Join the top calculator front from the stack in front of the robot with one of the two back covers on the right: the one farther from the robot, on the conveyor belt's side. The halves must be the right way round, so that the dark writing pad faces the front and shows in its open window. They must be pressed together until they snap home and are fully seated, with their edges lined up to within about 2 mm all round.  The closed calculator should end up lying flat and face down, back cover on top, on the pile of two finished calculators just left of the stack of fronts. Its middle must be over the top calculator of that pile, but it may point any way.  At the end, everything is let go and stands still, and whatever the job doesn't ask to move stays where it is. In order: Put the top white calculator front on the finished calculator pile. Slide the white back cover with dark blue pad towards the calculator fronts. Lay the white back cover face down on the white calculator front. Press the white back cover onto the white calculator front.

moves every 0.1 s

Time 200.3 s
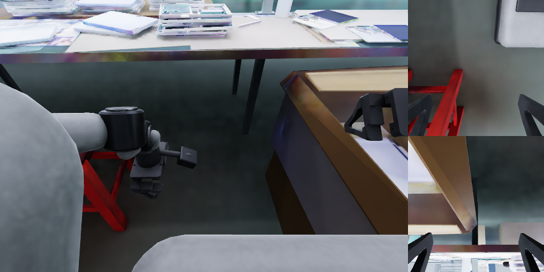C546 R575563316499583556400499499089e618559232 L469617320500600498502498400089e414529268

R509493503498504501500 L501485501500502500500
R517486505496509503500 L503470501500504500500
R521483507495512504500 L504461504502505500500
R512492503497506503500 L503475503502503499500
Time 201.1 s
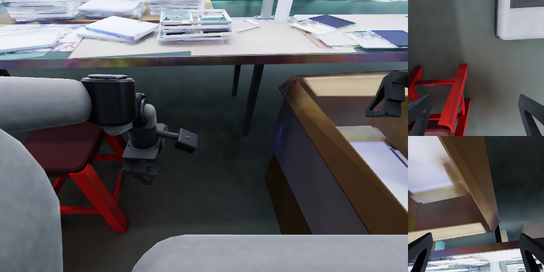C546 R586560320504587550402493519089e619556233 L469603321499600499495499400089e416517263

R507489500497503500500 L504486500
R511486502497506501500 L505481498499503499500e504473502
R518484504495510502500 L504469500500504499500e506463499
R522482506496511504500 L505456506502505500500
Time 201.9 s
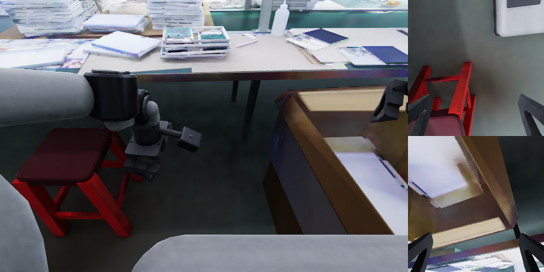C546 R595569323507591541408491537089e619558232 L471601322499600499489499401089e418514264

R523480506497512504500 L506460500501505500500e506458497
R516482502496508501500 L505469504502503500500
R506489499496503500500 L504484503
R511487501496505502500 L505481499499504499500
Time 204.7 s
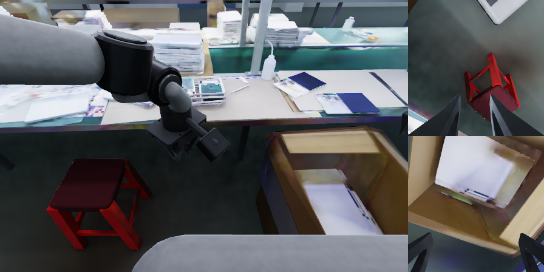C546 R636596334502600502459499591089e622554246 L487589321499600500434500425030e425503264

R506488503499504501500 L504487499500503500500
R506490502499503501500 L504489498499503500500
R505492502 L504490498500503500500
R504492502500503501500 L504492500500503500500
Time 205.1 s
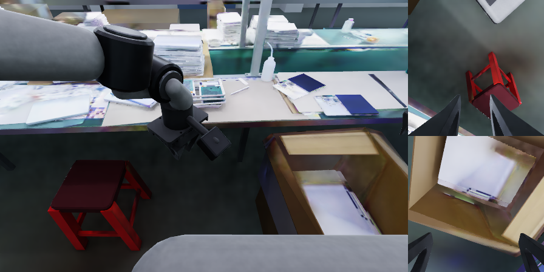C546 R637596335502600500462501592089e622553248 L488588321499600500433499426030e426502264

R504492502500503501500 L504493499500503499500
R505493501500503501500 L504492499500503499500e504489499
R505493501 L503493498e505490499
R504493501500502501500 L503495500
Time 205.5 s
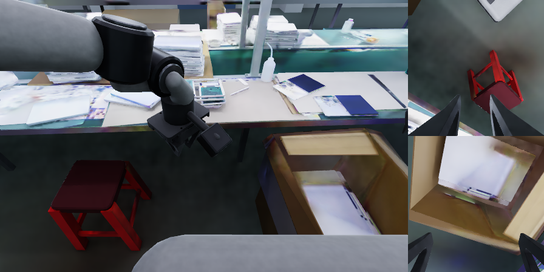C546 R638595335501600500464501593089e622553249 L488586321499600502431500428030e427500263

R502495501 L504498498
R502496500 L503500498
R501496500 L502500498
R501496501 L502501498
R501496501 L502501498
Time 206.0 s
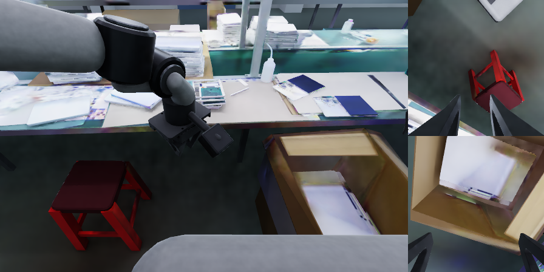C546 R639596335501600499465501594089e622552249 L489586321499600502431500428030e427500263

R501497500 L502501498
L502500499
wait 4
R500499501e500498501
R501500502e500497502
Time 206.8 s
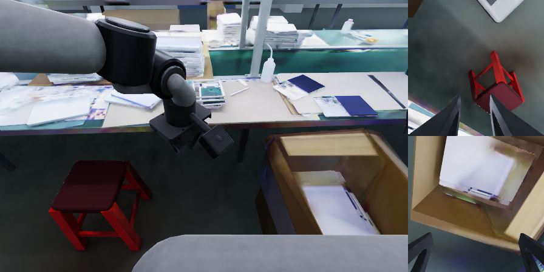C546 R639596335501600499465501594089e622552249 L489586321499600501430500428030e427500264

R502500504e501496503
R504500507e501494505
R505498509502499498500e501492507
R505497511502498498500e502490508
